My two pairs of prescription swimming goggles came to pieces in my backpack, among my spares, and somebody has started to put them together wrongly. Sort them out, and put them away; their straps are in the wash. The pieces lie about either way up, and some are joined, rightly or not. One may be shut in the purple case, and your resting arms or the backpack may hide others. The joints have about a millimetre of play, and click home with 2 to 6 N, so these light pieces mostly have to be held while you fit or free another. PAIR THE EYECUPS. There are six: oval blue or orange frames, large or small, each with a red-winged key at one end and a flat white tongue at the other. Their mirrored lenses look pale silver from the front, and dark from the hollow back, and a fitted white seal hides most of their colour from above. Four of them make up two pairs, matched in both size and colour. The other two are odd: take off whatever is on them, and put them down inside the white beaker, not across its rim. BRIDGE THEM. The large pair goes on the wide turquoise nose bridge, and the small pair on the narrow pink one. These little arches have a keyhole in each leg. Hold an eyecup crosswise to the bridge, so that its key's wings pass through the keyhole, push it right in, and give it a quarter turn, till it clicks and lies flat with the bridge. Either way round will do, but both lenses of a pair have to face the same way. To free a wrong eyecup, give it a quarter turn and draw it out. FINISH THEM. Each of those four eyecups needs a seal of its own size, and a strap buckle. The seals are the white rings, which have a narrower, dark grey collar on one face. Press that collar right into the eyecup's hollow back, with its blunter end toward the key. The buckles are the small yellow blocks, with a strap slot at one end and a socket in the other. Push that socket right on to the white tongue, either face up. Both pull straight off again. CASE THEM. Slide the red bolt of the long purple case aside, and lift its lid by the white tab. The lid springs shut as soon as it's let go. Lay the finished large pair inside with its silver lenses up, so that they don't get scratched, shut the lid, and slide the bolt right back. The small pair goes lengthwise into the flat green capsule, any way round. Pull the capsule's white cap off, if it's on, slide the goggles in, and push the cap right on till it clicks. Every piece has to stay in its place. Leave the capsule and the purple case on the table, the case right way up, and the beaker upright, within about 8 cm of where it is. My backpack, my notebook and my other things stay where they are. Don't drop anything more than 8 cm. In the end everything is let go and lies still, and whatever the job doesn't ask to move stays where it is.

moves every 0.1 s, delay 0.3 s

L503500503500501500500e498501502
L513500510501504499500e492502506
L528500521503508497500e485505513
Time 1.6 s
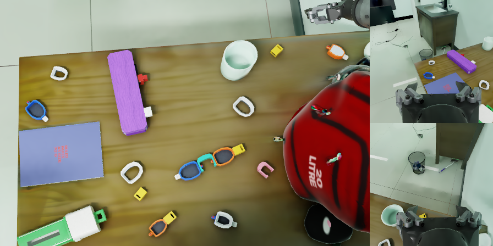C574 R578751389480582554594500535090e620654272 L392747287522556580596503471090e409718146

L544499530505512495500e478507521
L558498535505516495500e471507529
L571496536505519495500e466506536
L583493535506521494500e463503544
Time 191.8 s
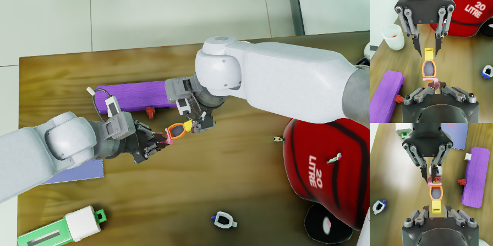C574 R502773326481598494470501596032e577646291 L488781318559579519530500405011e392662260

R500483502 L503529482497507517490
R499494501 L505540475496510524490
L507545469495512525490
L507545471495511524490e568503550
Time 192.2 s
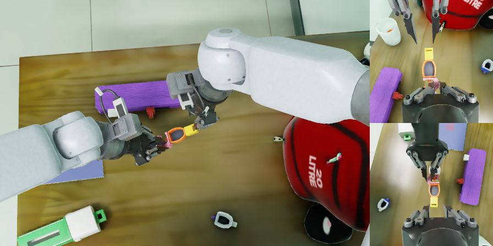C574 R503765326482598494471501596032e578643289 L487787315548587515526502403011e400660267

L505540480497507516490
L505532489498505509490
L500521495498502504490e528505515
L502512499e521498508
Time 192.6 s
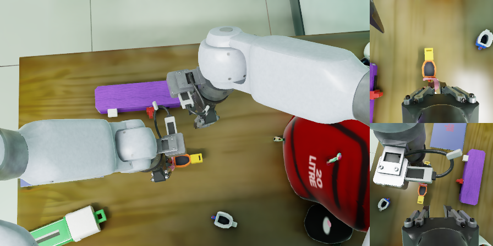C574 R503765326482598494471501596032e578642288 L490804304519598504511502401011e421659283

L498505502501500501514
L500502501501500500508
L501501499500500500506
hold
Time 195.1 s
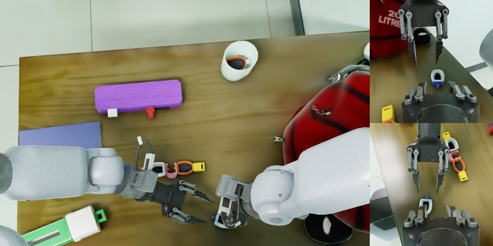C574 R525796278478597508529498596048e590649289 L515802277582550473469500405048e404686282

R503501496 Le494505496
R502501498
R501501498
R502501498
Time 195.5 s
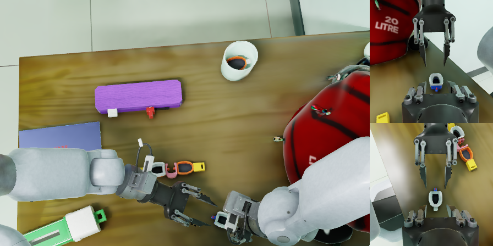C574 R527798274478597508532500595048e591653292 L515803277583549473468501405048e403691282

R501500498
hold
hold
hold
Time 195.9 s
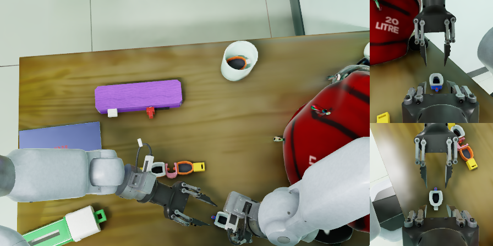C574 R527799273478597507532500595048e591653292 L515803277583549473468501405048e403691281

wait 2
L502506499
L503511498
L507517497
L511520497e505524504
L512515496e503521502
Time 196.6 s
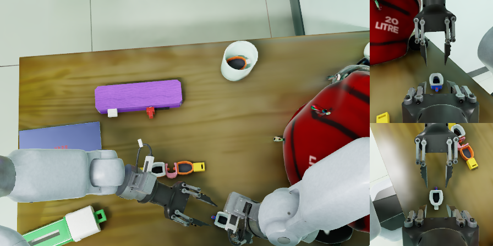C574 R528799273478597507532500595048e591653292 L516805277583549473468501405048e403694282

L510509497
L506504499
L502502500
hold
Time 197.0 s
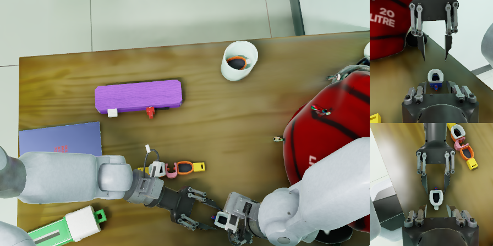C574 R527799273478597507532500595048e591653292 L520810275583549473468501405048e404699283

hold
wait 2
L500500501500499500460
L500500500500499500460
L500500499499500500463
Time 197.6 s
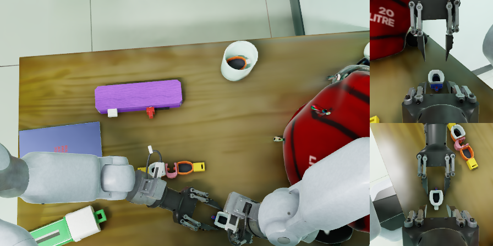C574 R527799273478597507532500595048e591653292 L521811275583549473468501405048e405700284

L500500499499500500467
L500500501500500500467
L500500500500500500467
hold
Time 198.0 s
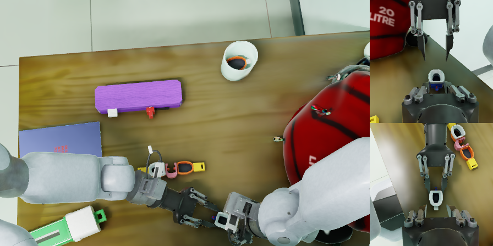C574 R527799273478597507532500595048e590653293 L521811275583549473468500405033e405700284

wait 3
R497504502
R494507503
R490514505500501499500
R488518506
R490517504
R494515503e500522511
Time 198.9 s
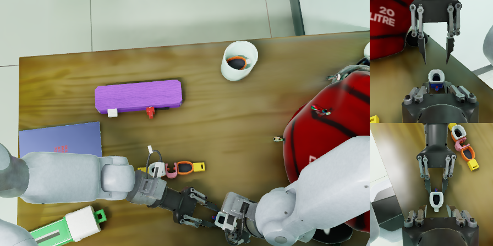C574 R525801274479597508533500595048e588656295 L521811275583549473469501405033e405700284

R497510502e507518507
R499505501
R500502501500500499460
R500501501500500499460
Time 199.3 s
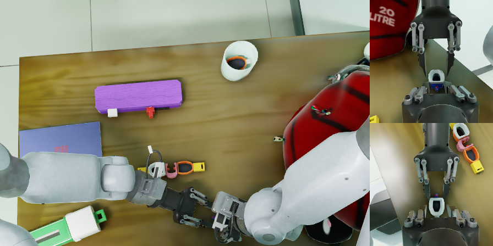C574 R522807274479597508533500594048e584662299 L521811275583549473468500405033e405700284

R499501501500500500463e503503500
R500501501500500500465
R500501501500500500465
R500501501500500500465
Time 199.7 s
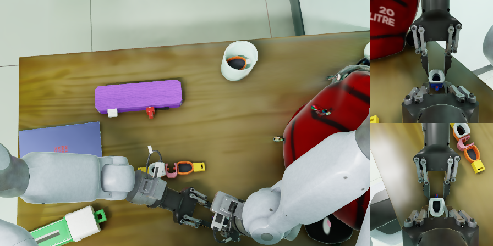C574 R523807275480598508533500594036e585664300 L520811275583549473468500405033e405700284

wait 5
R500499501
R500498501
R500495501
R499491501
R499484501e512490491
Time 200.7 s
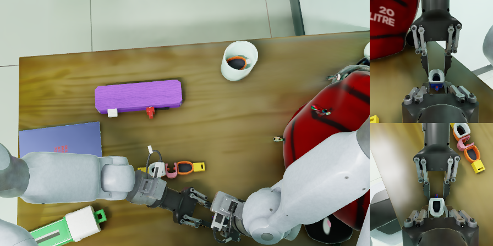C574 R523807275480598507533500595036e586664300 L521811275583549473469500405033e405700284

R498479501e514486488 L499502500
R495480501 L496506501
R492483501 L492511501500499503490
R499493500 L498502499
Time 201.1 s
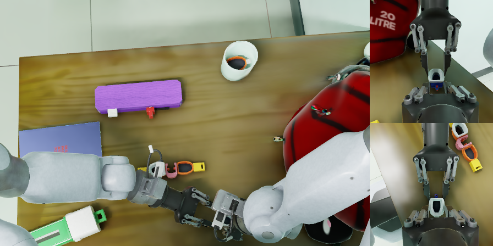C574 R525803275482598507533500594036e588661298 L523808275585546472468502405032e405700284

R500497499
hold
hold
hold
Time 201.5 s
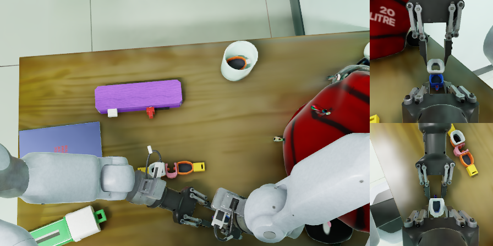C574 R522799275480598508533499594036e591658295 L520811275583549473469501405032e405700283

hold
R500496500 L496497502
R500493500 L491495504
R500493500 L484491511500499501490
R500493500 L480487516500497502490
R500496500 L489485531499488505490e481486483
L498485543497481508490e483488484
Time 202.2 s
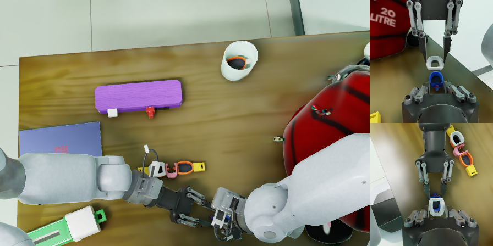C574 R522797275480598508533499594036e591656294 L517809276583549473469500405032e402698281

L509481551496477508490
L514480557496474510490
L515481556496473511490
L516480555496474511490e506494505
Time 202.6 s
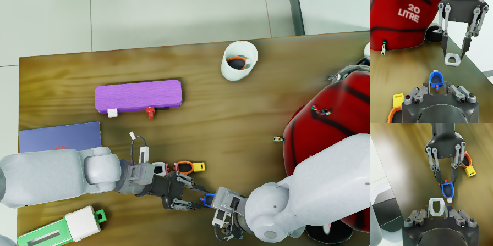C574 R522796275480598508533499594036e592655293 L514805293582557491494493400032e397693277

L516480554496475510490e510499509
L518479555496474510490
L517481554496474511490
L517480558496474511490
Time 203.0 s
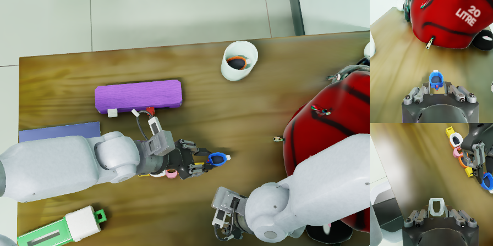C574 R522796275480598508533500594036e592655293 L518798317569570518537488408032e401689279

L516480559496474510490e542498527
L516479560497474510490e549496527
L516481559497474511490
L515481558497474511490
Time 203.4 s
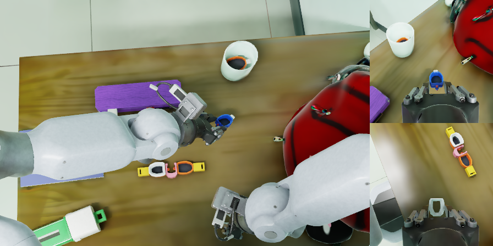C574 R522796275480598508533500594036e592655293 L522792339544583535572491431032e415687289

L512484546498481507490
L508488533499487504490
L502494517500493502490
L503496507
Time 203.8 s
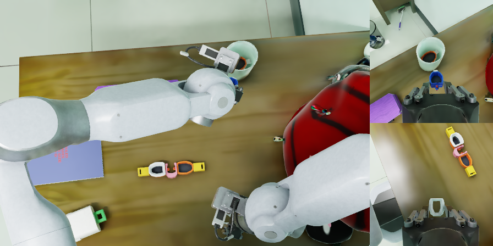C574 R522796275480598508533500594036e592655293 L527787359519589541591499460032e434685298

L501498502
L501498501
hold
hold
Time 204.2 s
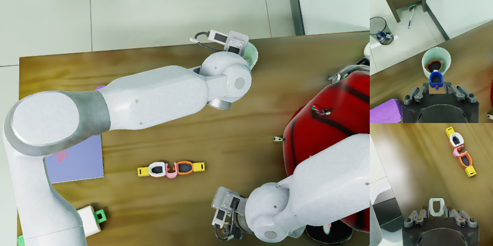C574 R522796275480598508533500594036e592655293 L528786363515590541594501465032e440685299

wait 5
L502500505
L504500510
L509501520
L513502527
L512501529
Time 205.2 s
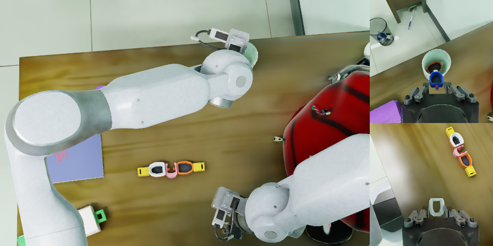C574 R522796275480598508533500594036e592655293 L529785365515590542594501465032e442685300

L510501528e520514504
L506506518e514514503
L504512508
L500521502
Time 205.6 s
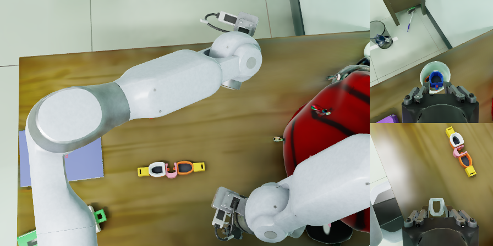C574 R522796275480598508533500594036e592655293 L534785376514590542594501465032e449688301

L498528500
L498528499
L499523498
L499514499
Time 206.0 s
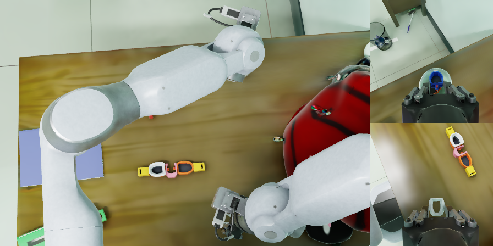C574 R522796275480598508533500594036e592655293 L535791378515589542594501465032e452693302

L499509499
L499505500499501501514
L499504499499501501507
L499502500500500500505
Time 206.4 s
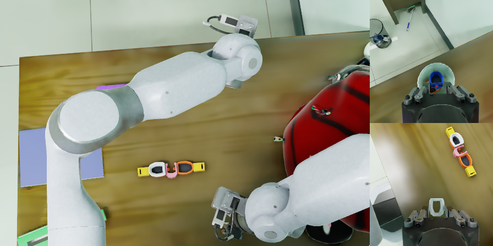C574 R522796275480598508533500594036e592655293 L535797378515590542594501465032e453696302

L499502499
L498503499
L498503499
L499502499
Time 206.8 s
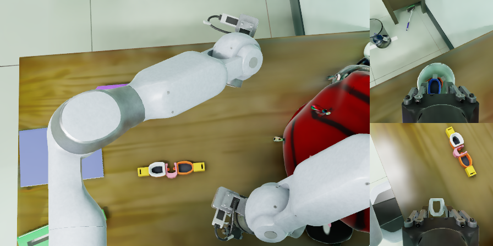C574 R522796275480598508533500594036e592655293 L535797378515590541594501465039e454696302

hold
hold
hold
hold
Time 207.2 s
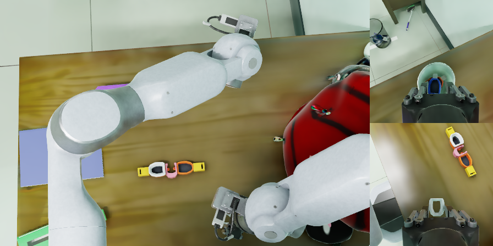C574 R522796275480598508533500594036e592655293 L535797378515590541594501465039e453696302

hold
L500494500
L500488500
L498476498500500498535
L496469496500500495535
L487474489499500488525
L482483481497501482507
L474491475496501479500
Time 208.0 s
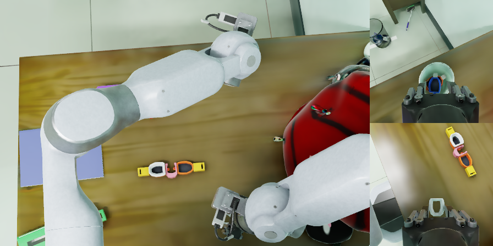C574 R522796275480598508533500594036e592655293 L533791377517590541594498465067e446694300

L476493472497501477500
L474496470496501477500
L474495470496501477500e441512465
L473494472496500477500e447512462
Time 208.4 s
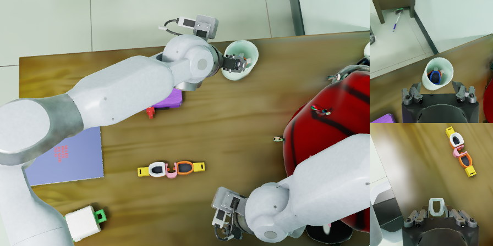C574 R522796275480598508533500594036e592655293 L524785369543582538589470465074e422694293

L471496472496500478500
L470497473497500478500
L470498474497499479500
L467500471501496483500
